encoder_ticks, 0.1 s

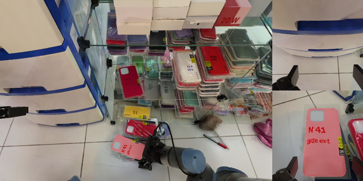R joints -28 -85 -157 13 95 -6, 281 -35 116, 23 61 -76, 93 -36 0, 88. L joints -44 -53 -111 -85 71 39, 368 393 426, 47 0 -88, 3 -100 2, 88. Camera 162 -19 916, 50 -1 -87, -1 -100 0
1732,1079,257,2198,3125,1980,88,1543,1441,786,1076,2854,2497,88

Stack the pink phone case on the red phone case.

1744,997,262,2275,3112,1995,88,1543,1441,786,1076,2854,2497,88
